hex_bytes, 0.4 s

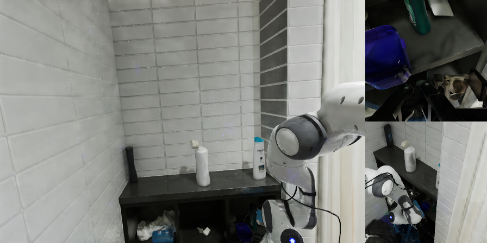R 351 704 761, 10 66 75, 95 16 -27, 49. Camera 738, -1 13 99, 100 7 0

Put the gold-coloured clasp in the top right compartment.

8C37D5906800800800E6C
